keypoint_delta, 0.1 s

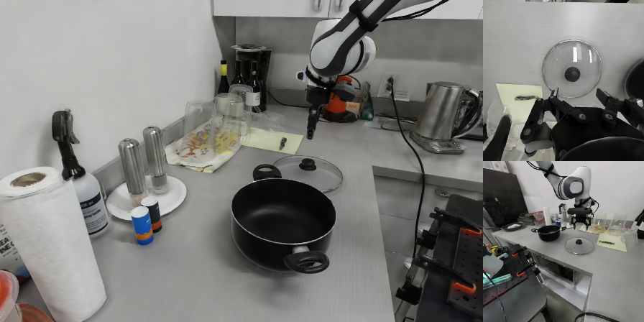R 233 353 831, -3 100 0, -32 0 -95, 88. Camera 500, 1 48 88, 100 -2 0

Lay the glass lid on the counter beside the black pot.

R503497496508500498508500498
